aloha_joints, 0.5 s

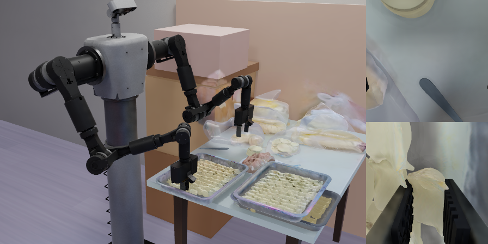R joints -64 93 63 -85 10 109 32, 469 -130 32, 0 1 -100, -6 -100 -1, 17. L joints -110 -92 102 -109 -5 131 -14, 473 420 122, -3 -1 -100, -3 -100 1, 80. Camera 1325 -1425 912, -52 78 -34, 83 56 0
[-1.925, -1.600, 1.787, -1.904, -0.087, 2.288, -0.249, 1.00, -1.117, 1.624, 1.098, -1.489, 0.175, 1.904, 0.566, 0.21]

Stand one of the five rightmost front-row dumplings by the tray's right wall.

[-1.925, -1.600, 1.787, -1.904, -0.087, 2.288, -0.249, 1.00, -1.119, 1.623, 1.098, -1.490, 0.176, 1.900, 0.565, 0.31]
